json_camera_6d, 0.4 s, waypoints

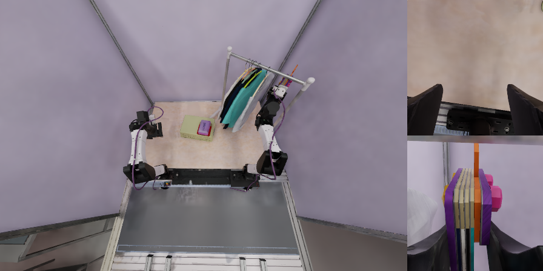R 459 -275 712, 55 -84 -3, 78 52 -35, 35. L -344 6 875, -3 7 100, 99 -16 4, 75. Camera 962, -3 -47 -88
{"right": {"position": [0.459, -0.275, 0.712], "rotation": [-0.307, -0.167, -0.937, 0.779, 0.521, -0.348], "gripper": 0.035}, "left": {"position": [-0.344, 0.006, 0.875], "rotation": [-0.163, -0.984, 0.068, 0.986, -0.160, 0.043], "gripper": 0.075}}

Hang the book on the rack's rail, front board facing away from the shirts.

{"right": {"position": [0.453, -0.269, 0.703], "rotation": [-0.311, -0.145, -0.939, 0.783, 0.521, -0.340], "gripper": 0.020}, "left": {"position": [-0.344, 0.006, 0.875], "rotation": [-0.163, -0.984, 0.067, 0.986, -0.160, 0.043], "gripper": 0.075}}
